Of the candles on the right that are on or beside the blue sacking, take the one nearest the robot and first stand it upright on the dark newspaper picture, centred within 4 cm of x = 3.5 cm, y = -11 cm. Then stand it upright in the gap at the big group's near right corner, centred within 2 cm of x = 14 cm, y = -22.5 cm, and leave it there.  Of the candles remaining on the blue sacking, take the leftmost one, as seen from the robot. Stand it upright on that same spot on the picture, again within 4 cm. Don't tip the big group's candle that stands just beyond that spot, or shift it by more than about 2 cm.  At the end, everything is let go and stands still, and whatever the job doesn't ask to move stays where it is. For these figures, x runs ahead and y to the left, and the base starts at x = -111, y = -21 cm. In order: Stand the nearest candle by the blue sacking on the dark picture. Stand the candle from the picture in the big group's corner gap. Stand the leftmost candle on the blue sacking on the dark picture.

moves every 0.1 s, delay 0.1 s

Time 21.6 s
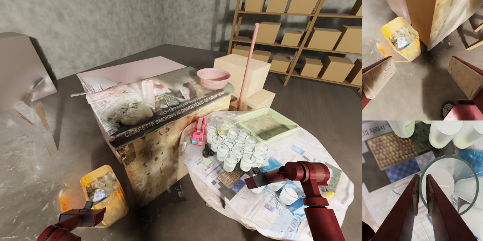C538 R587673355499591542596490526007e599632259 L398702335500580559600501499074e392641220 E500538

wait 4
R496489501
R492479501
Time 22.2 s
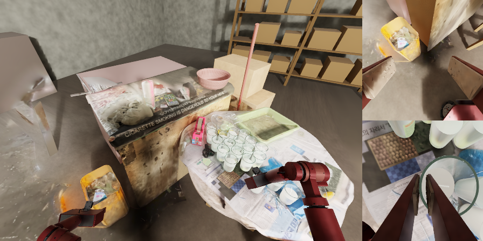C538 R586672355499591541596490526007e598632259 L398702335500580559600501499074e392641220 E500538

R473481504
R456487506
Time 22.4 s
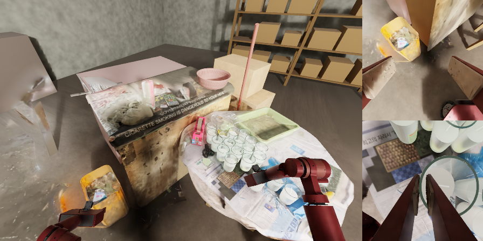C538 R583668356499591541596490526007e596631261 L398702335500580559600501499074e392641220 E500538

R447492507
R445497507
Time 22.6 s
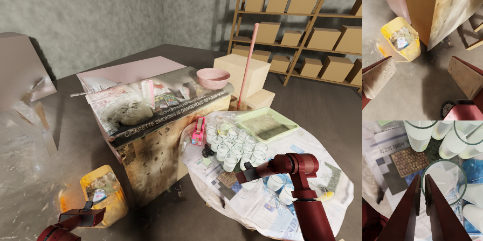C538 R573665357499591542596490526002e590629264 L398702335500580559600501499074e392641220 E500538

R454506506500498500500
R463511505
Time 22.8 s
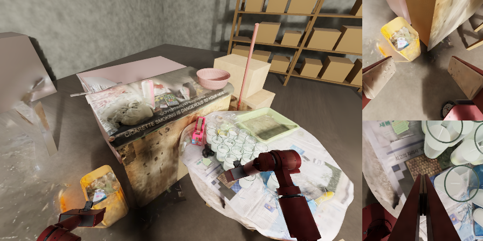C538 R561665359498591542596490526000e584627266 L398702335500580559600501499074e392641220 E500538

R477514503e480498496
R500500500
